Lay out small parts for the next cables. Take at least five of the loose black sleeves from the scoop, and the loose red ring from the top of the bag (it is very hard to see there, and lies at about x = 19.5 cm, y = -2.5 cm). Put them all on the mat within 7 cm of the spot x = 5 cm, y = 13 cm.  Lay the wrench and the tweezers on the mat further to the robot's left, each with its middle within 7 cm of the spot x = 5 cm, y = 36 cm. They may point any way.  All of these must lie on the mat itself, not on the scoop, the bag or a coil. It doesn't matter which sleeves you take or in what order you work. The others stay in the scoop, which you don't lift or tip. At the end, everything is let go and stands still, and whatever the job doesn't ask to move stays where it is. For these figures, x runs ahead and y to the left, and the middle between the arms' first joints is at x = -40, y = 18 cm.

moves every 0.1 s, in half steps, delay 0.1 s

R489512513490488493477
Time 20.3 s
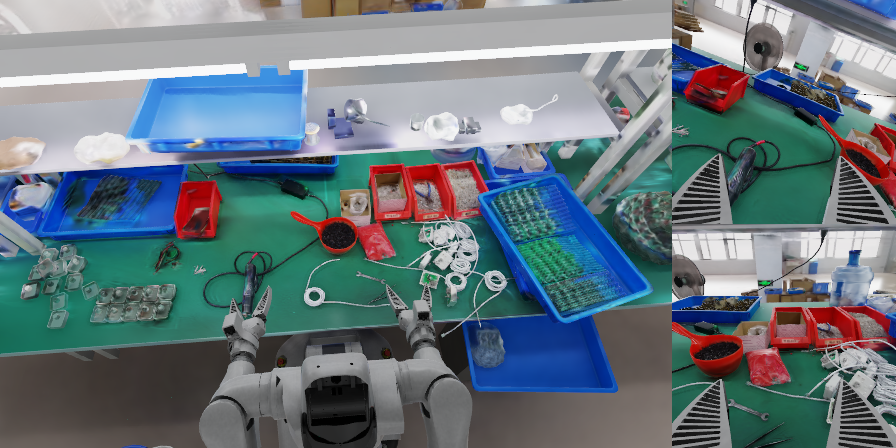C557 R556800385493538592600501507119e547753222 L427795377494535593593468518119e454754215

R478526526481476487476
R467522536481472485491
R465518540483472483500
R467518540481470483500
R469518542481470483500
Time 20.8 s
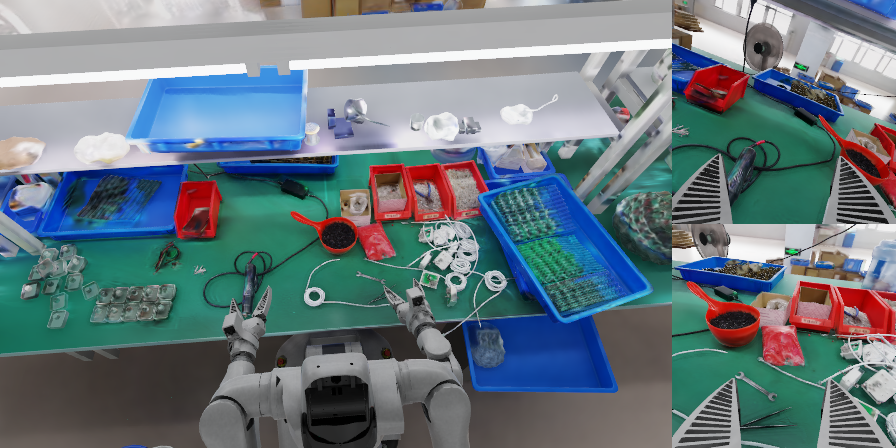C557 R551808389482555581596492527094e563774240 L427795377494535593593468518119e454754215

R473516544483470481500
R477520542487470483500
R492508529489484487500
R492514526485486485500e664438644
R488524529477478478500e676406679
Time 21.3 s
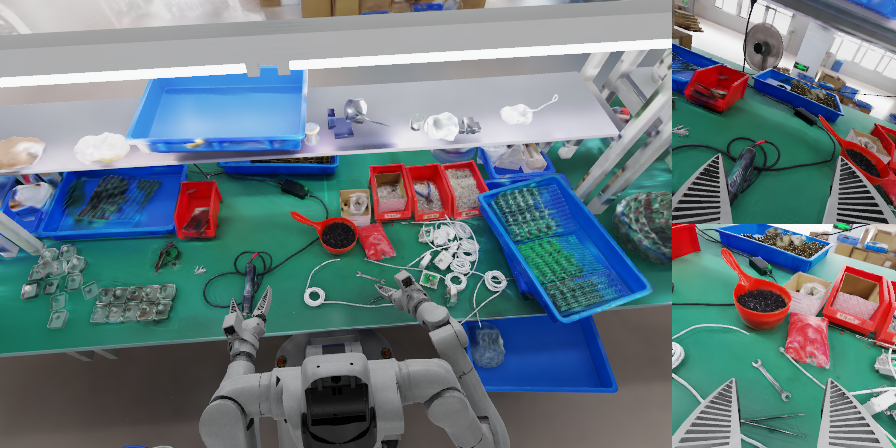C557 R544813396471567569586488549094e587785273 L427795377494535593593468518119e454754215

R489532539472470472500e665388714
R494532552468466468500e644370735
R508528561471466464500e610358734
R527518576476470464500e567364711
R530508582482472469500e527382678
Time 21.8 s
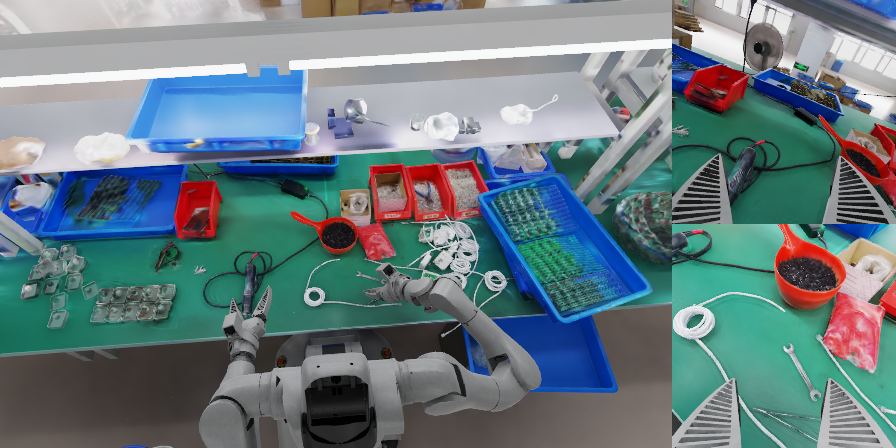C557 R534824398467583544570490571094e609769307 L427795377494535593593468518119e454754215

R513504577482472475500e499398658
R507504577484472475500e481406647
R499508574482470477500e464414642
R497506572484470477500e453424627
R493502566485472481500e450432609
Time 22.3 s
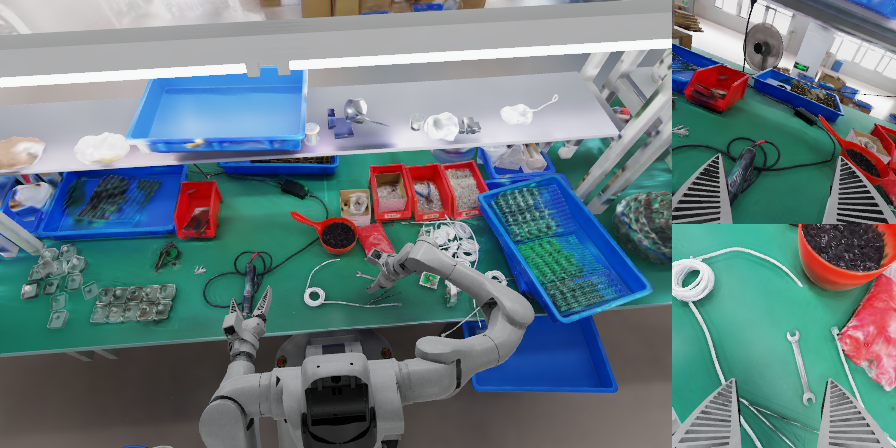C557 R534834405475595520550495587094e608752337 L427795377494535593593468518119e454754215

R490492557491478485500e458442583
R485486547498486494500
R488498527498490498500
R493508512496494498500
R495506510498496498500
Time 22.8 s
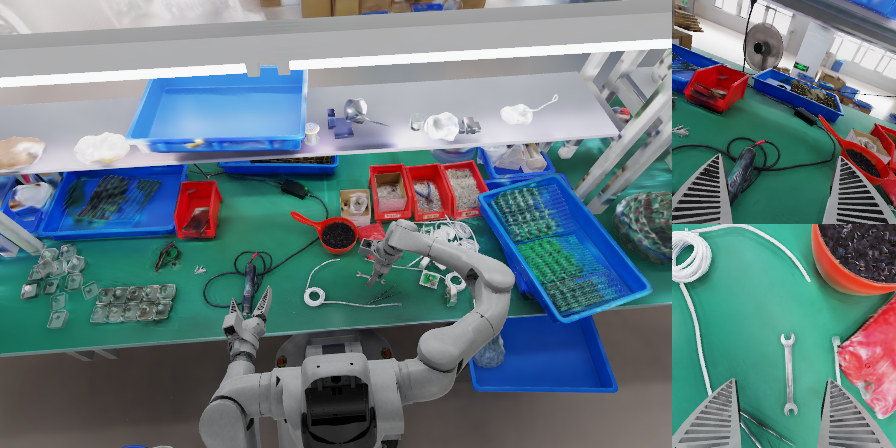C557 R533837412482598508536499593094e600742352 L427795377494535593593468518119e454754215

R496508506498496498500e491478515
R498510506498494498500e493474518
R495498518500496498500
R495502512498496498500
R498504506
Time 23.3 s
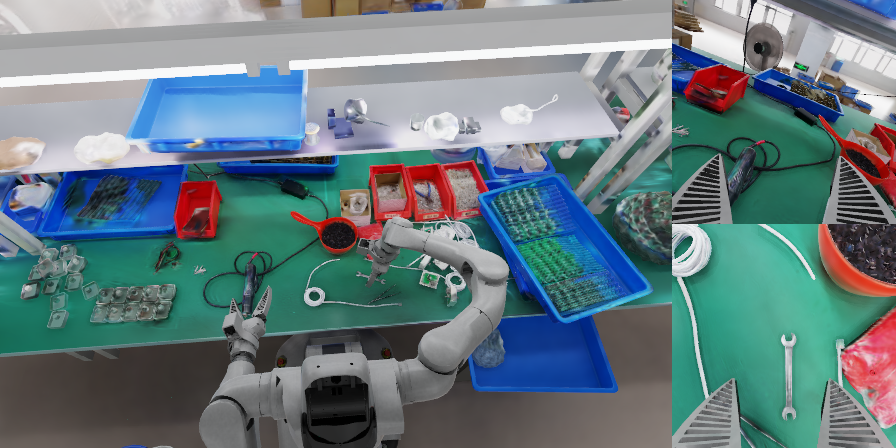C557 R533839412484599504532501595094e598739356 L427795377494535593593468518119e454754215

R498500504
hold
Re502490502
Re502490502
R499496508
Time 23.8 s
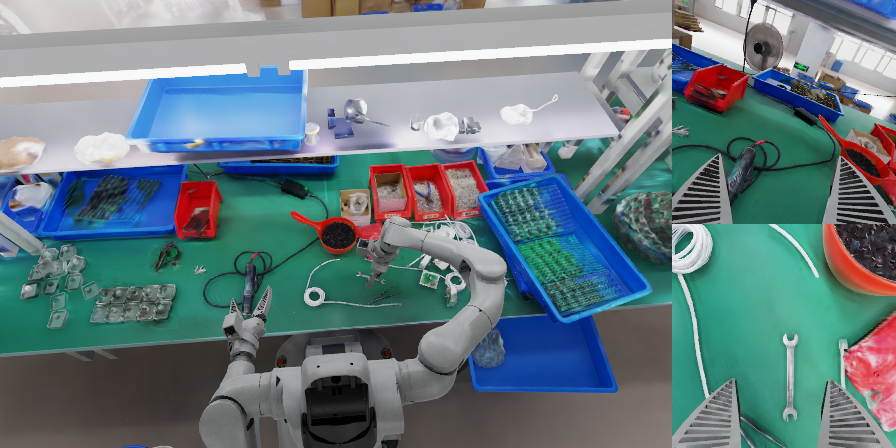C557 R532840412485599504531501595094e597738357 L427795377494535593593468518119e454754215

hold
hold
hold
hold
hold
hold
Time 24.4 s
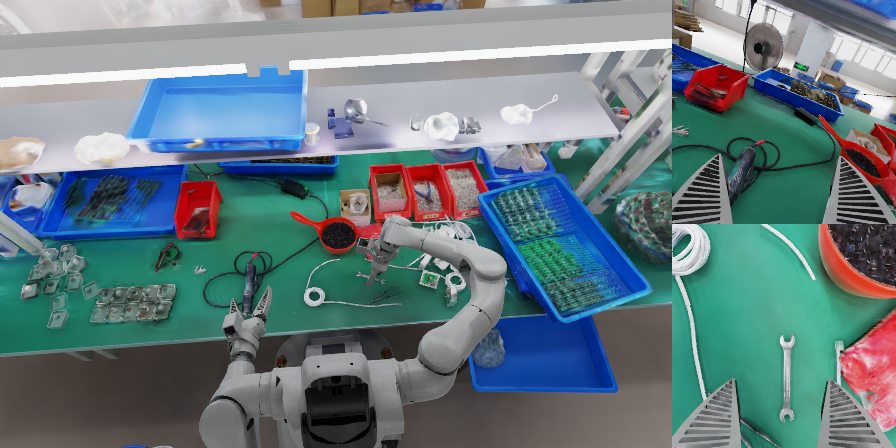C557 R532840413485599504531501595094e597738357 L427795377494535593593468518119e454754215

hold
R502520504500500500460
R503536508500500500460
R504536506500500498460
R502530504500500498466
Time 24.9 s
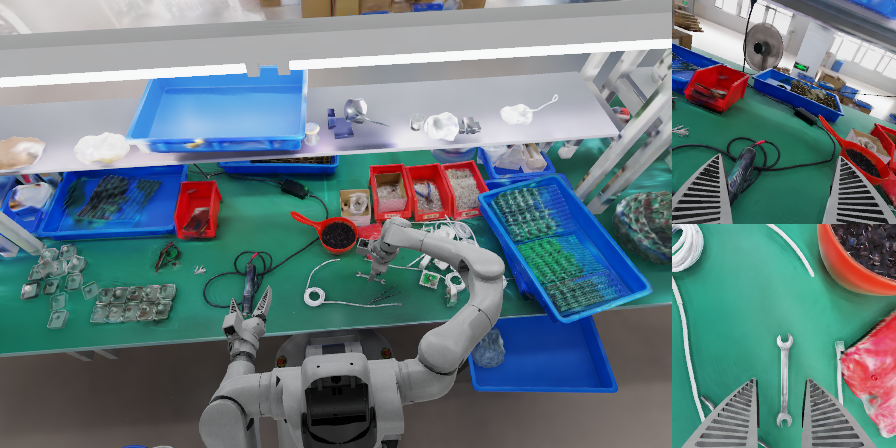C557 R533843414485599504531501595046e597739357 L427795377494535593593468518119e454754215

R500528504500498500475
R500524502500498500495
R500518500
R500516500e498494504
R502514500e500492504
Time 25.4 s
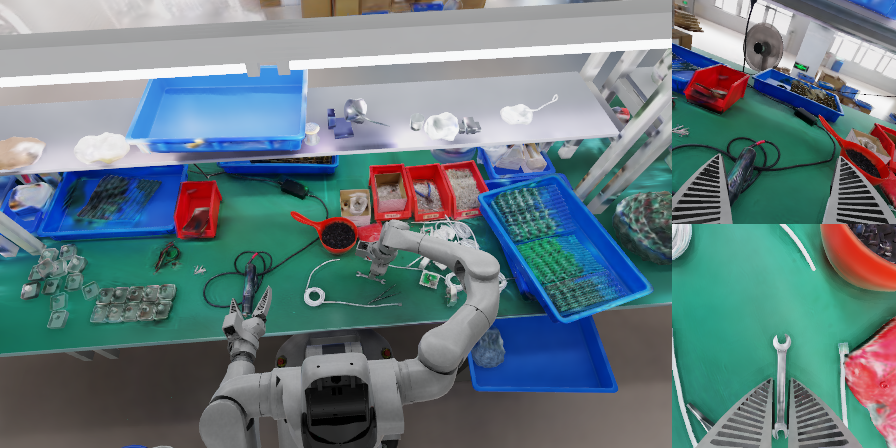C557 R532848415485599504531501595015e595741357 L427795377494535593593468518119e454754215

R497504508
R498504504
R500508498
R500508496
R500506496
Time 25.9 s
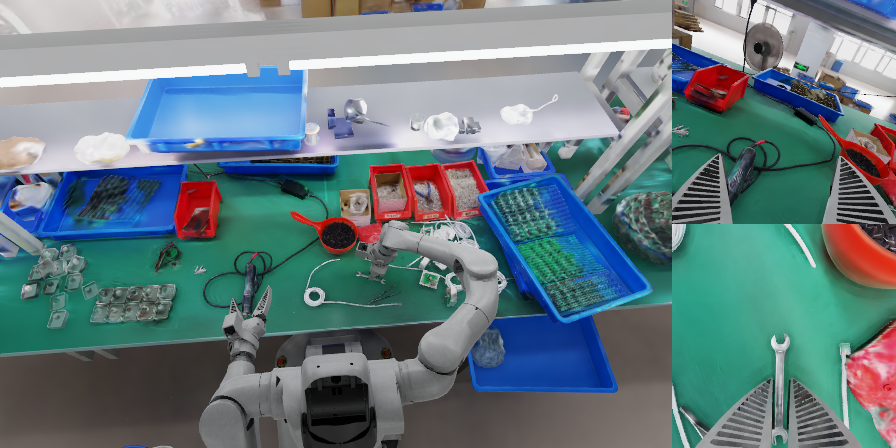C557 R532851416485599504531500595015e595740358 L427795377494535593593468518119e454754215

R500506498
R500506498
R500504498e502490502
R500506498e502488504
R500504500
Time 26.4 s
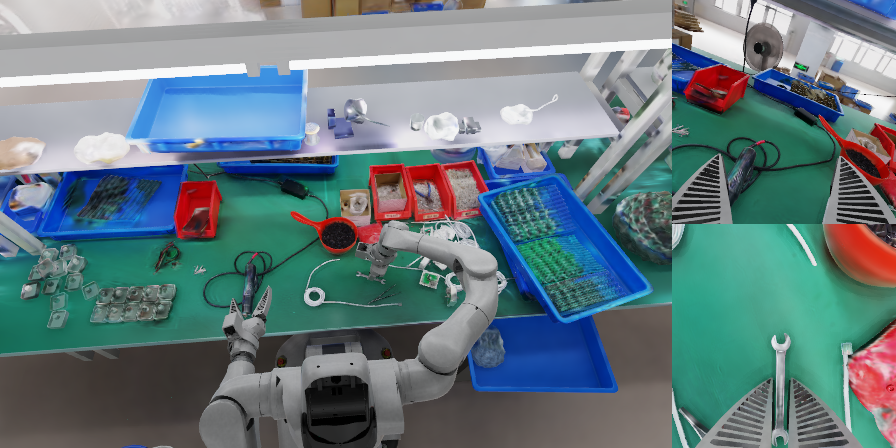C557 R532851416485599504531501595015e595740358 L427795377494535593593468518119e454754215

R500504498
R500504498
R500504498
R500504498
R500504498
R500504498
R500504498
R500504498
R500504498
R500504498
R500504498
R500504498
R500504498500500500484
R500504498500500500484
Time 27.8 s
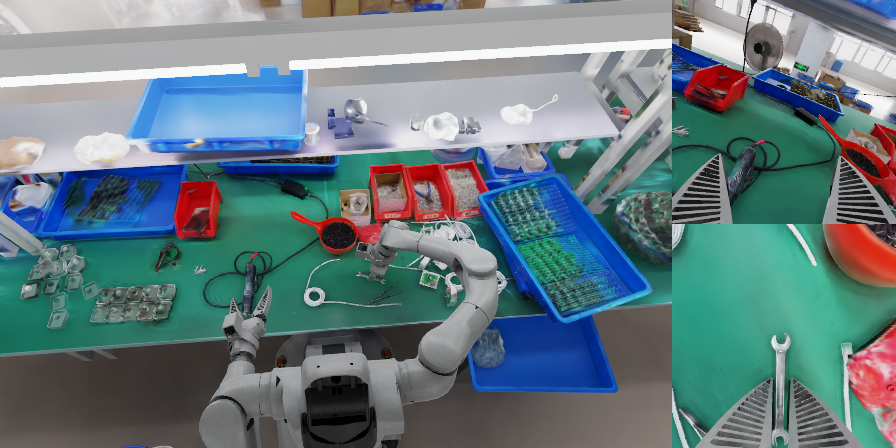C557 R532851416485599504531501595012e595739358 L427795377494535593593468518119e454754215

R502504496500500500491
R502504498500500500491
R500504498500500500491
R500504496
R502504498
R500504498
R500504496
R502504496
R502504498
R500504498
R500504496
R502504496
R502504498
R500504498
R500504496
R502504496
R496474496 L494500500
R488446493 L486500497500496500500
R488438497 L488500497e467494490
R468456494500510500491 L480500497500494500500e457490487
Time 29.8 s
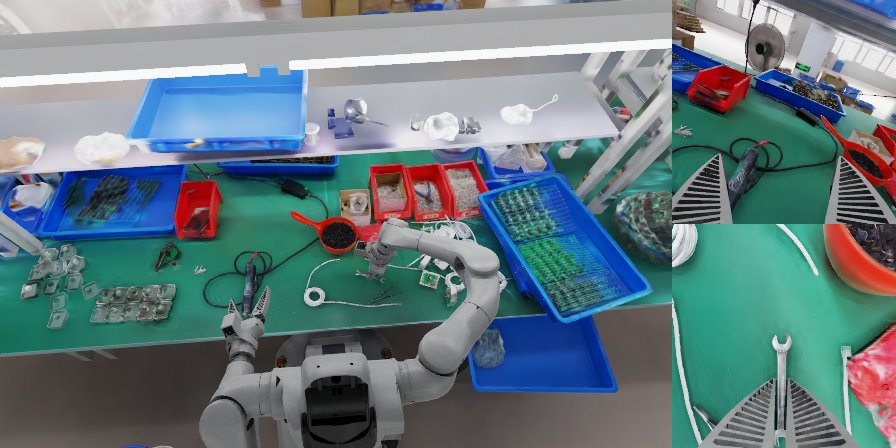C557 R531846414485599504531501595009e594738359 L425794377492535593592468520119e454754215

R447466488500518500491 L472502494500494502500
R439478478500518498491 L469502492500492500500
R438496471498518498491e450524521 L461502489500490500500e473490492
R436510469496518498491e444526520 L455502489500488500500e461488489
R433502485500518498491 L461502491500492500500
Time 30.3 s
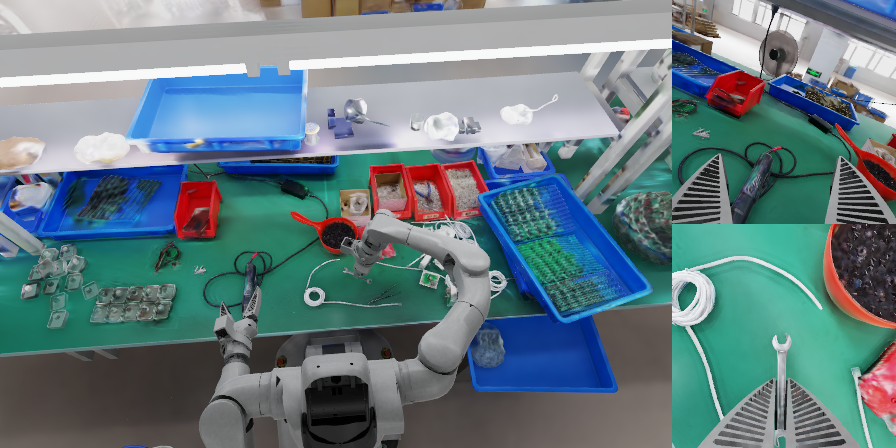C557 R516838411485599507546501589009e586740363 L417794375486535593591468527119e447752213

R459504489500512498491 L476502494
R459508487498512498491 L472502494500492500500e468492496
R441502488500516500491e465484520 L462500493500490500500e462490495
R424500491502518500491e460474523 L459502491500490502500
R451488511504512500491 L474502494500494500500
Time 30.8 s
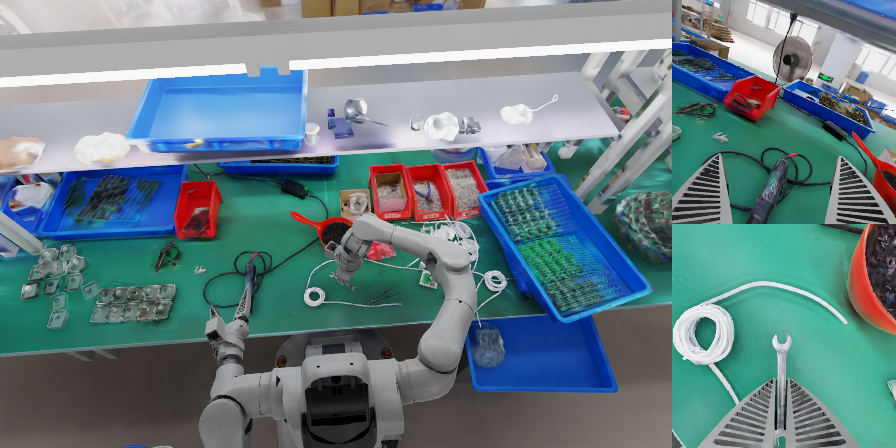C557 R502840406487599507558501581009e576744366 L409794373479535591589468533119e441750212

R449490510504512500491 L476500494500494498500e474492496
R438498500500518500491 L470500494500492500500e468492498
R424498497500520502491e449472518 L468502494500492502500
R452496501502512500491e471464516 L478502494
R447486512504512500491 L484500497
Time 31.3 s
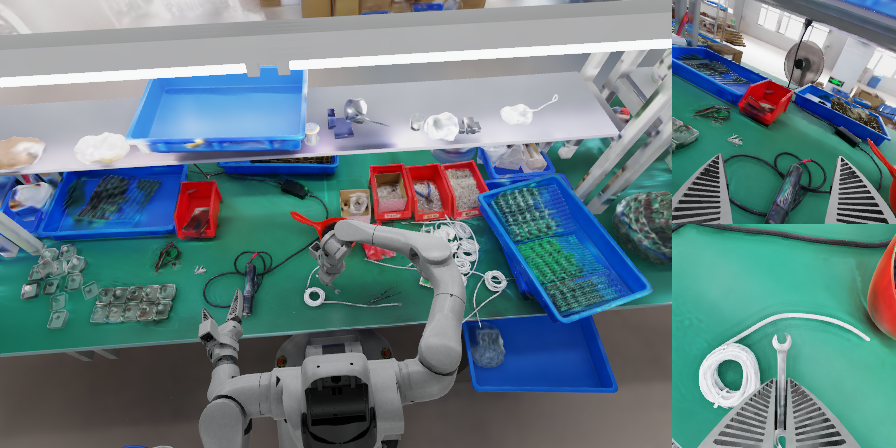C557 R489841405489599508569502573009e567740370 L403795372474535590587468538119e438749211

R436492503502516500491 L484500497500496500500e478494498
R424498497502518500491 L486500497e476494498
R450500494502512500491e463474509 L494500498
R450502492500512500491e459470507 L496502498
R431488505502516502491
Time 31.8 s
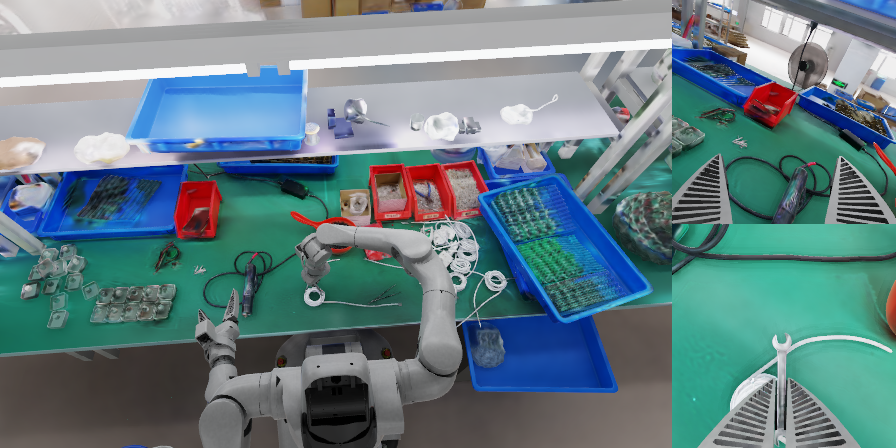C557 R476840404491599511578500563009e556737372 L400794371472535589586468540119e435748211

R422494500502518502491
R452500495500512500491 Le482494499
R455514491e454486497 Le480494501
R454526495500504500491e448486494
R448518502
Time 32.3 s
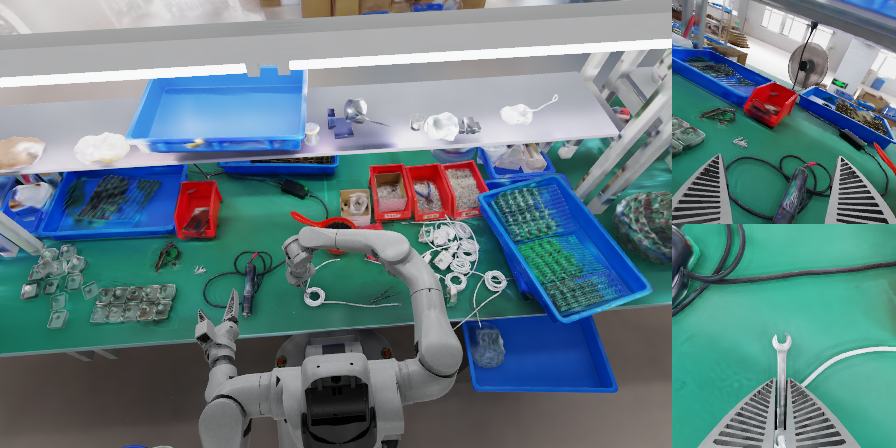C557 R462842404492599512585500553009e542735371 L399794371472535589586468540119e433748211

R458518499502502502491
R473518492
R484520495e478494494
R490520497e482492497 Le482494501
R488510503 Le480494501
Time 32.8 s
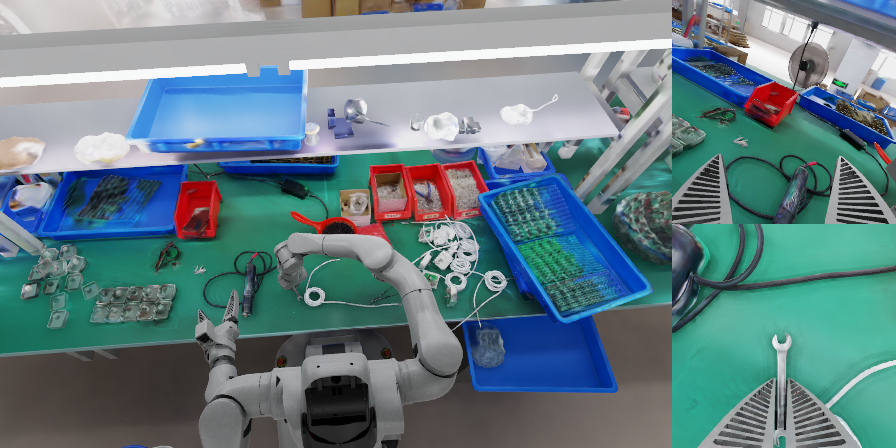C557 R455847404492599513586500552009e534736369 L399795371472535589586468540119e432747211

R492510501
R494512500
R496512498
R496514496
R498514496
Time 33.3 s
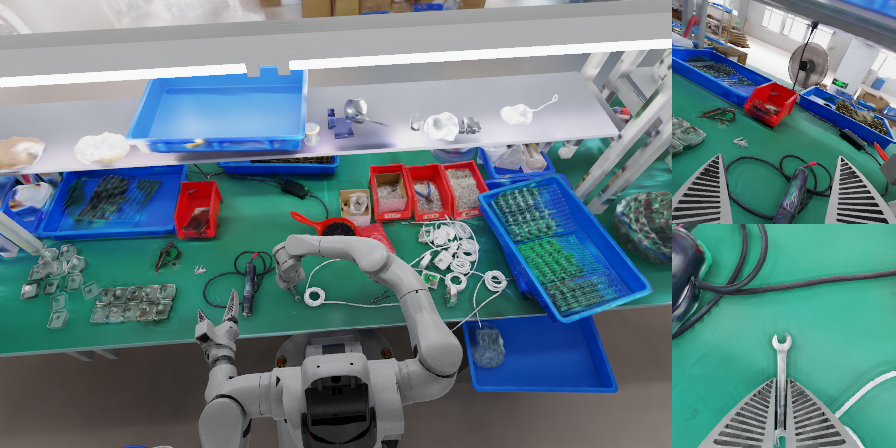C557 R453849404491599513586501551009e531736368 L399795371472535589586468540119e430747211

R498510496 Le480494501
R500506496500500500514 Le482494501
R500504498500500500509
R500502498500500500507
hold
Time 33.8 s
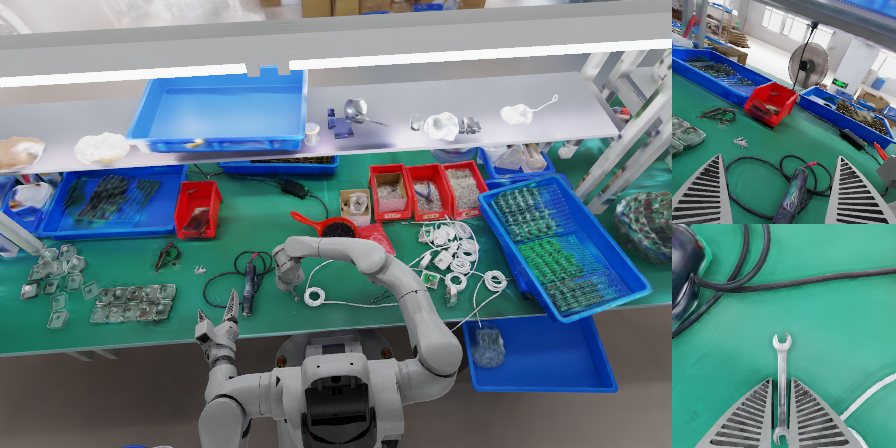C557 R452851404491599513586501551017e531737368 L399795371472535589586468540119e428746211

hold
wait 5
R512464499500494500500
R526426498500490500500
R544424501500478500500
R558444500500466500500
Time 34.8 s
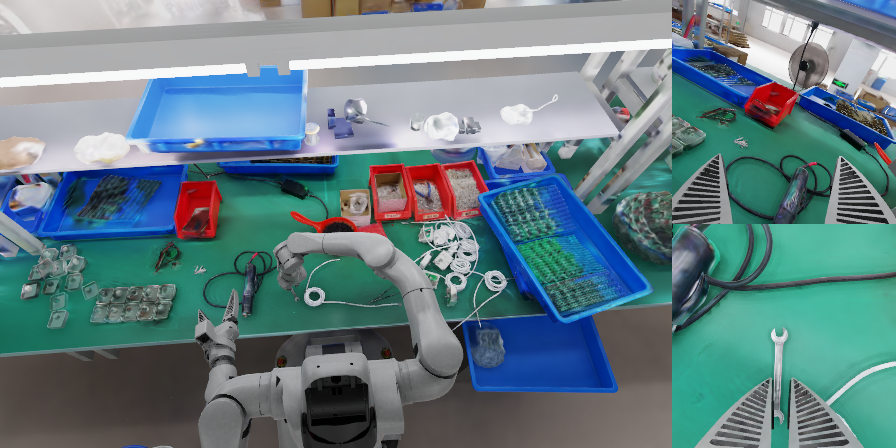C557 R455845403491599513584501554017e535733370 L399795371472535589586468540119e428746211

R568470497500460500500
R577484495500460500500
R552494496498478498500
R551496494498478498540
R561498490500466500540
